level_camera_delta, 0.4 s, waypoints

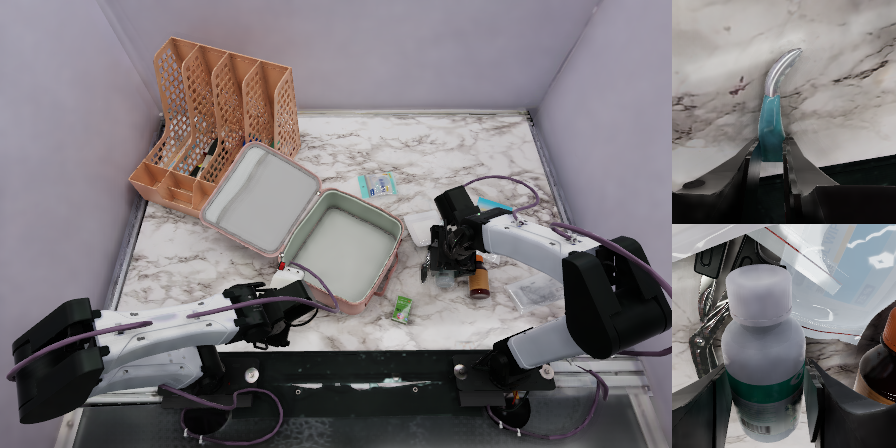R 258 831 351, 3 97 24, 100 -1 -9, 44. L -128 838 201, 6 95 30, 97 1 -24, 17. Camera 854, 0 87 49, 100 0 0

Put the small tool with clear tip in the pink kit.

R500500500500500500456 L490488499500499505483
